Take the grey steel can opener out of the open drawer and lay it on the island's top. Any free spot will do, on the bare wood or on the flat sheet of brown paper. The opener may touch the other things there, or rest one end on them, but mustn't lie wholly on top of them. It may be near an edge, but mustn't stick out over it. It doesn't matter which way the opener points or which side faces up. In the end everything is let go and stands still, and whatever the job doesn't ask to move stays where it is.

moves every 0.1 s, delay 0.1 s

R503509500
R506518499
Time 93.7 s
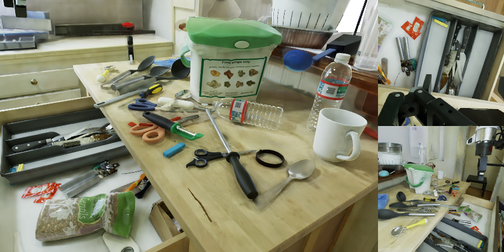C528 R402519406483598505432485571087e340446309

R511534499500499498494
R515546498500499497494
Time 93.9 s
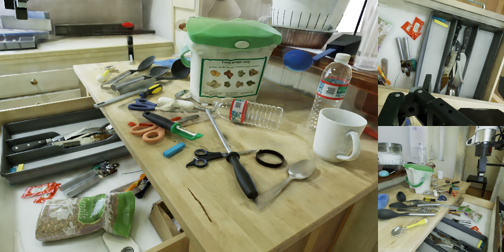C528 R403521407483598504432485572086e340446310

R520560495500498496493
R524570491500498495500
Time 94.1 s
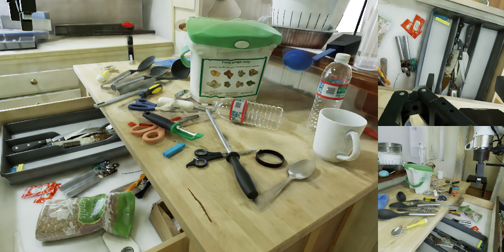C528 R404527407484599505432485572081e341446311

R526575488500497495495
R526577486500497495500
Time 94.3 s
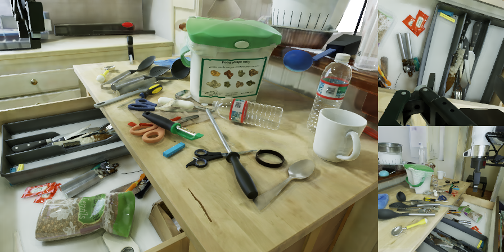C528 R407538407486599505431487571078e343445313

R525577485500497495493
R525576485500497494500
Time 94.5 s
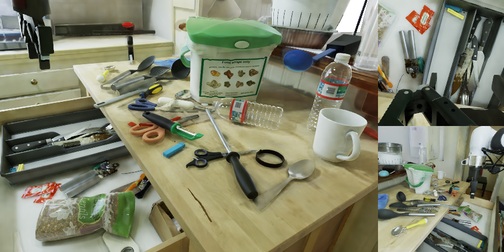C528 R411549405487599505430488571074e345445316

R524576483499496494495
R523576482499496494500
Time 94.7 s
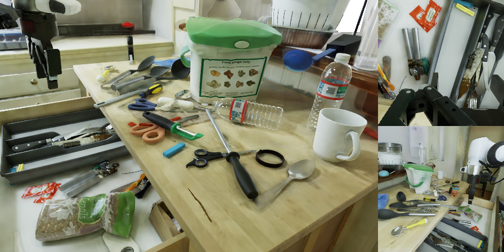C528 R414561404490599505430490570071e349444320

R522576481499496494495
R522576479500496494500
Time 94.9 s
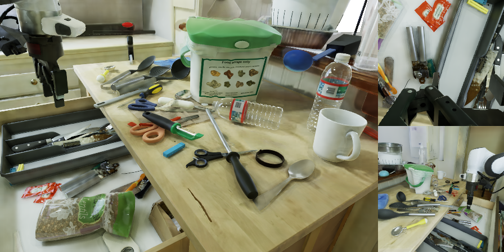C528 R417572402493600504429492570068e353444324

R521576477500496494495
R520576476500496494500
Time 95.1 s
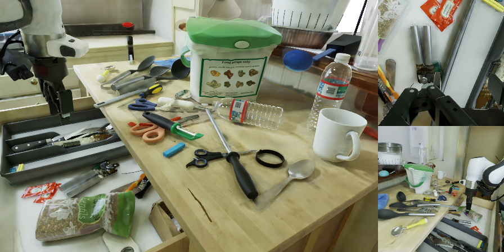C528 R419583399495600504428494569065e359445330

R519572475500496494500
R518569475500495494500
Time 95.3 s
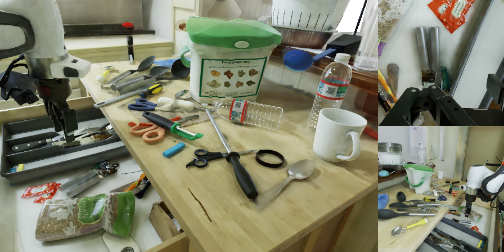C528 R422594396498600505427495568063e365446336

R515560477499496495500
R513552479499496495500
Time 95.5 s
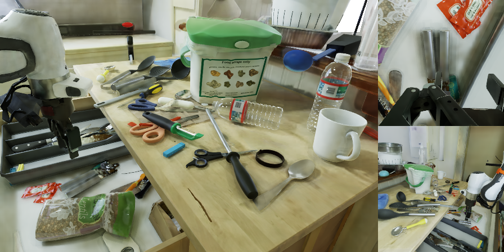C528 R423604393501600505426498567063e372449343

R511539484500497496500
R510529487500497497500
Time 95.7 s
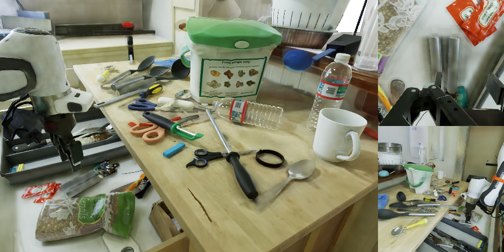C528 R425612390503600504425499566063e378452348

R508516492500497498500
R506507496501497498500
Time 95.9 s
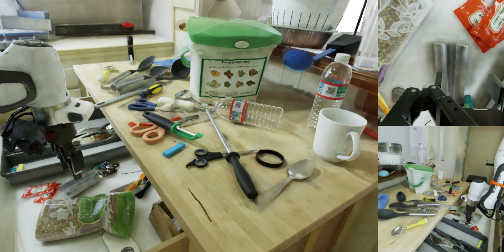C528 R425617388504600504425500566063e382455351

R506500500
R505498501
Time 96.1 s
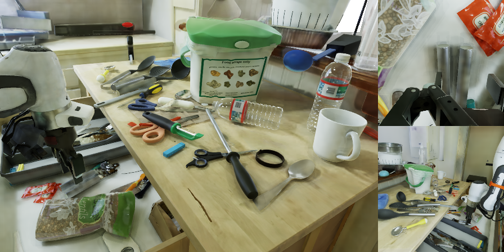C528 R426618387504600504425501566063e383456352

R504498500
R504498500
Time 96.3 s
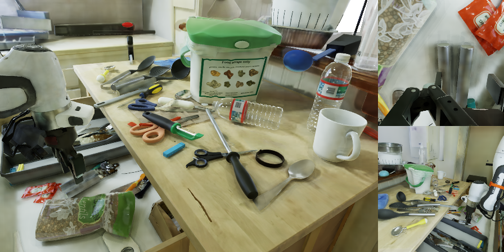C528 R426618387505600504424501565063e383456352

R503498499
R502499499
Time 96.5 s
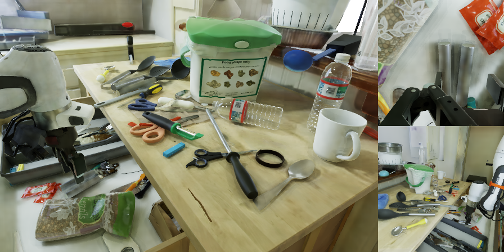C528 R427618387505600504424501565063e384456352

hold
hold
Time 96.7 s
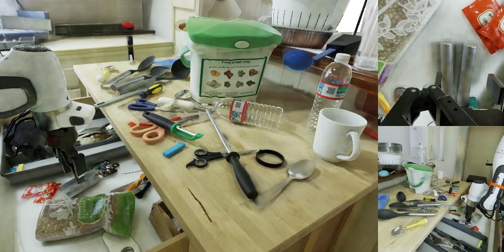C528 R427618387505600505423501564063e384456352

hold
hold
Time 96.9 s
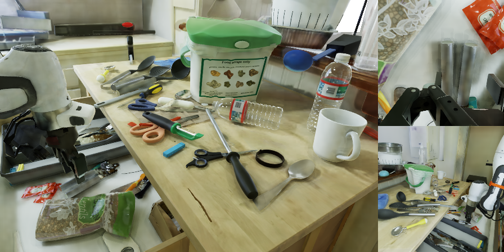C528 R427618387505600505423501564063e384456352

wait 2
R502501501
R504502502
R505503503
R507504503
R508506504
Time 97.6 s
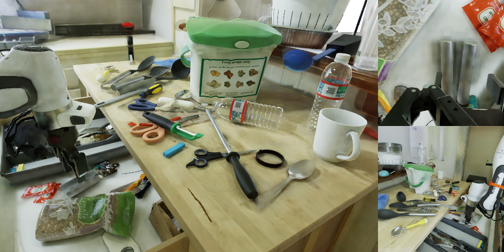C528 R428618388506600505423501564063e384456352

R508507503
R508510503
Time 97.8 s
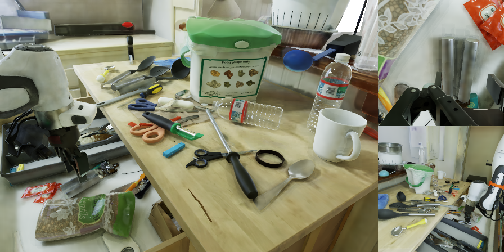C528 R429618388506600505423501564063e384456352

R507511503
R506511503
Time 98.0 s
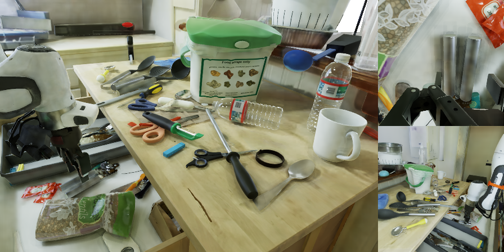C528 R430618388506600505423501564063e385457352

R505513503
R504514502
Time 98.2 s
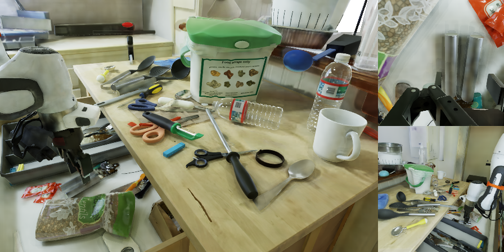C528 R430619389506600505423501564063e386458353

R503513502
R502514501
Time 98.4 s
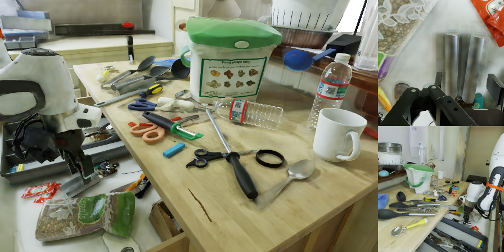C528 R430620389506600505423501564063e387459354

R502514501
R502513501
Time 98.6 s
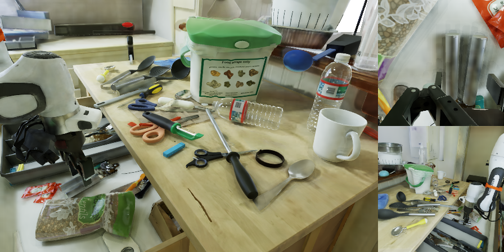C528 R431622389506600505423501564063e388459355

R502513501
R502513501
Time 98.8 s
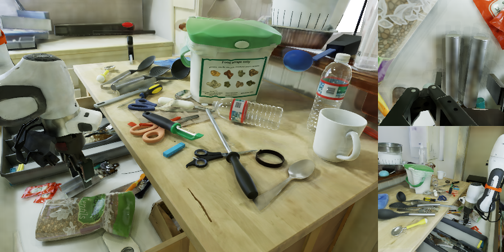C528 R431623389506600505423501564063e389460355

R502513501
R502514501
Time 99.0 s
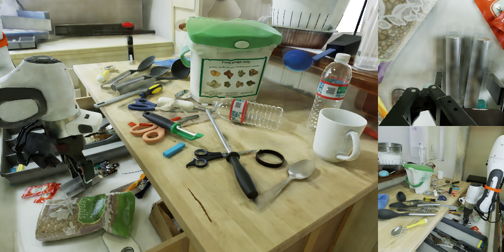C528 R431624389506600505423501564063e390461356

R502514501
R502515501
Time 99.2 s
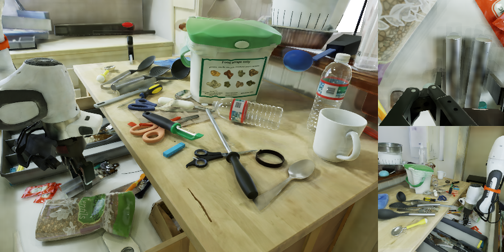C528 R431625389506600505423501564063e391462357

R502515501
R501515501
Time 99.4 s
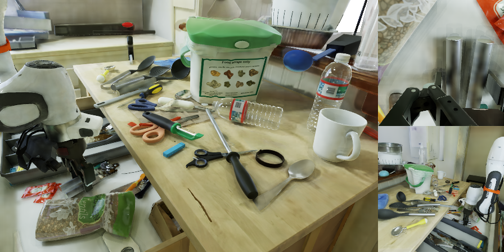C528 R431627389506600505423501564063e392463357

R500500500
hold
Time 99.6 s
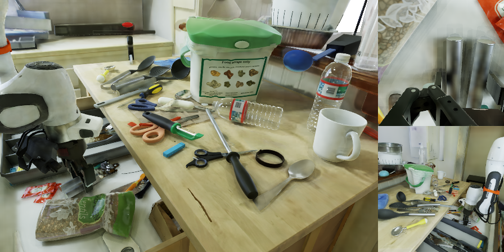C528 R431627389506600505423501564063e392463358

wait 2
R500500500500500500460
R500500500500500500460
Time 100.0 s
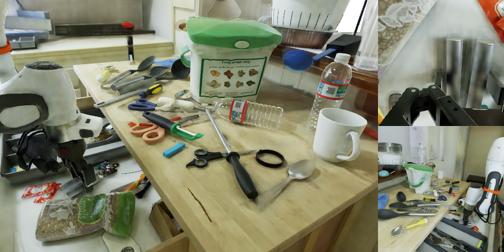C528 R431627389506600505423501564061e392463358

R499498499500500500460
R499500497499501500460
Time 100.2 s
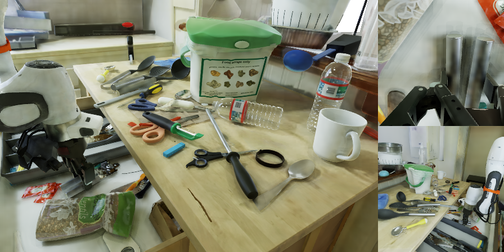C528 R431626390506600506423501564046e392463357

R498501495499501501460
R498501495499501501462
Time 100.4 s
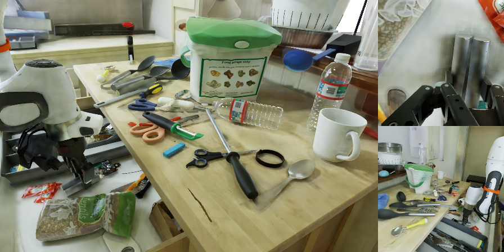C528 R431626390506600506423501564038e392463357

R497493494499501501462
R496485494499501501462
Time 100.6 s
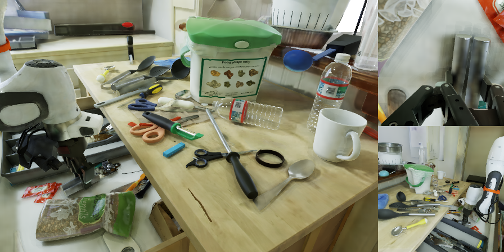C528 R431626390506600506423501564038e392463357

R495471491499500501490
R494456487498499501490
R494446481498497501490
